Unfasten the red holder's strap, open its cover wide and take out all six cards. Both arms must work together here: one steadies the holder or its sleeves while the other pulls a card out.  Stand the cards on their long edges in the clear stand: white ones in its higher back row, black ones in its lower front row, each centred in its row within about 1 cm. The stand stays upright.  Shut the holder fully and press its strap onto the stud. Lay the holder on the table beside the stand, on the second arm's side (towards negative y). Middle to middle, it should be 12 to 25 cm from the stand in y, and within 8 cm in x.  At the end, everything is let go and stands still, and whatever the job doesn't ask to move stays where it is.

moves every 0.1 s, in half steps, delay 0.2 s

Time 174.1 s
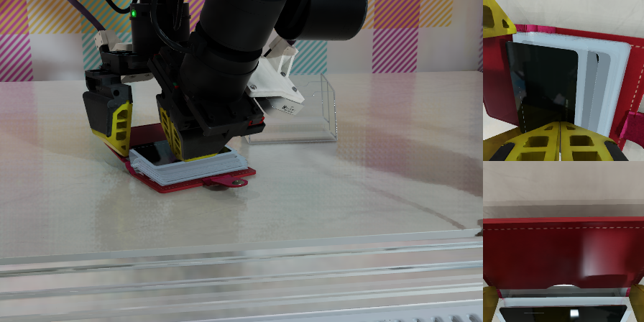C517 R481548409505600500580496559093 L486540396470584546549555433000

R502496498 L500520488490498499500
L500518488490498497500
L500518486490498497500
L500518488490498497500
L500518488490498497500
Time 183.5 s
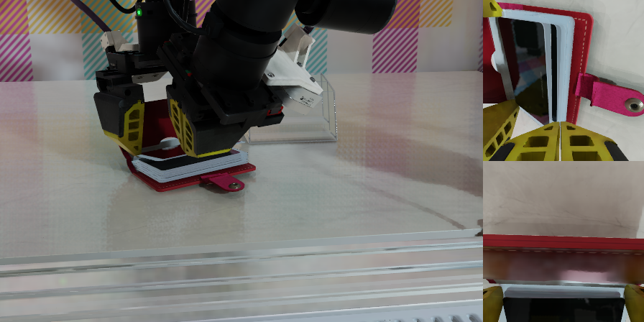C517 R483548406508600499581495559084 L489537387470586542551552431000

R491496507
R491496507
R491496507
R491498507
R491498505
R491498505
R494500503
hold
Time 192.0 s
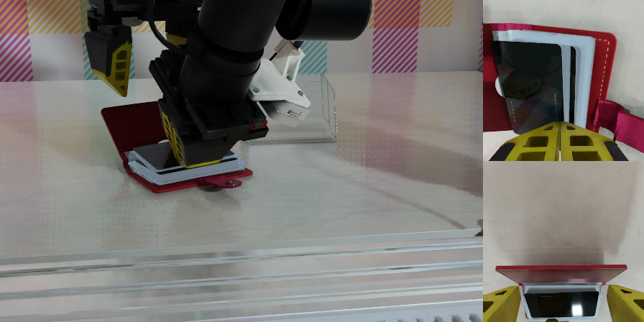C517 R476535416502600505582496557061 L487541392474585545547552429000

R498524498500500500510 L499518494
R498534498500500500506 L499520492
R498542498 L499524492
R493544505 L499524492
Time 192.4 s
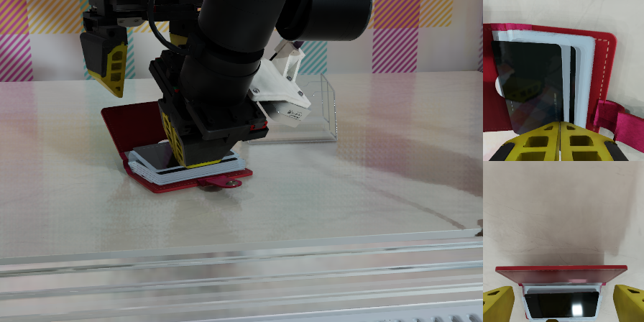C517 R476537416502600505582495557070 L487541392474585546546553429000

R486544514 L497524492
R484546516 L497522490494498499500
R485546518 L497524490492498499500
R485542520 L497524490492498499500
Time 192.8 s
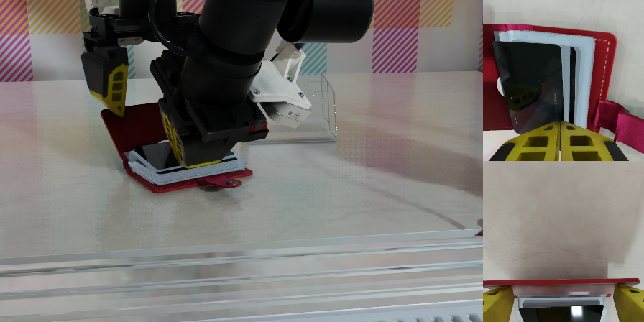C517 R476541416503600504582495557070 L487541392473584547546554429000

R483540520503498505500 L498524488492498499500
R485534518505498505500 L498524488490498499500
R486536516505498505500 L500524486490498499500
R488538516505498505500 L500524486490498499500
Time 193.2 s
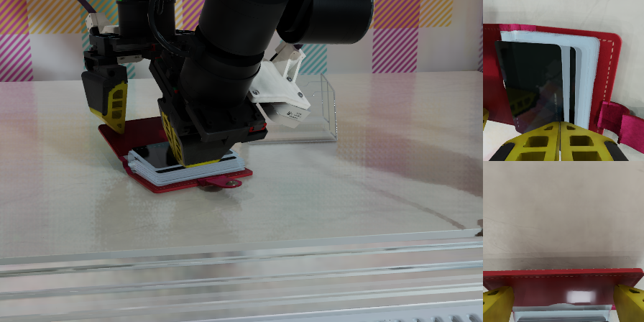C517 R476545416504600503582495557070 L487541393473584548545555430000

R488542514505498505500 L500524486490498499500
R490540515 L500524486490498499500
R492544513 L500524486490498497500
R492546513 L500524486490498497500
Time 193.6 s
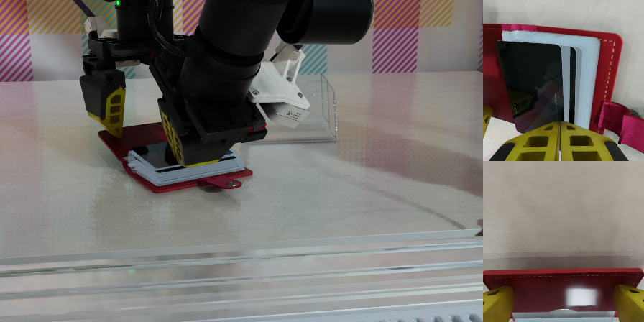C517 R475547417503600503582496557070 L487541393473583548545555430000

R492550513 L500524486490498497500
R492548513 L500524486488498498500
R492544513 L500524486488498498500
R494542511 L500526484488498498500
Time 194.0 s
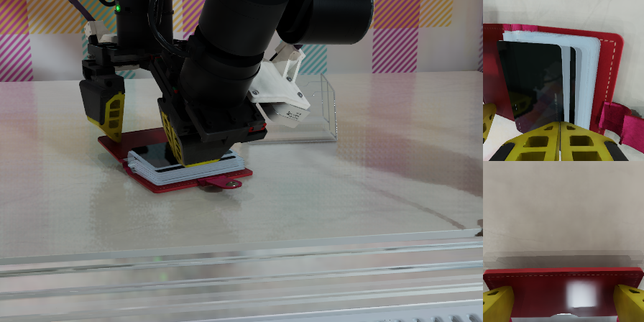C517 R475548417503600504582496556070 L487541393472583548545555430000

R494540511 L500526486488498496500
R494538511 L502526486488498496500
R494538511 L500526486488498496500
R494534511 L500526484488498496500
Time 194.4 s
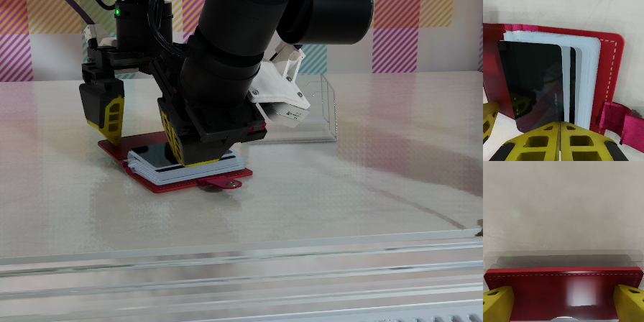C517 R474549417502600504582496556070 L487540393472583548545556430000

R495530509 L500526484488498496500
R497530510 L500526484488498498500
R497528510 L500526484488498496500
R497528510 L500526484488498496500
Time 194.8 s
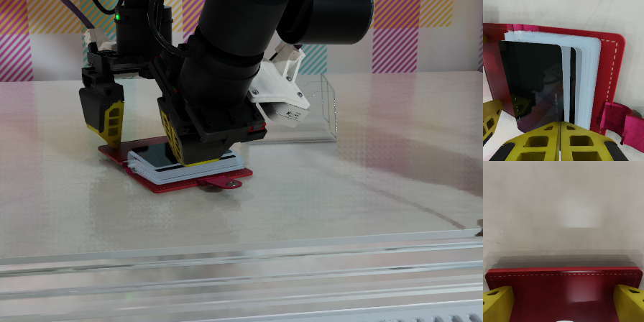C517 R474550418502600504583496556070 L487540393472583548545556430000

R497526510 L500526484488498496500
R497526510 L500526484488498496500
R497506506502498500510 L500526484488498496500
R499486504502498500510 L500526484488498496500
R505470497500498500519 L500526484488498496500
R509452493498498498514 L500526484488498496500
R519450476497498495507 L500524484488498498500
R527450465495498495500 L500524484488498498500
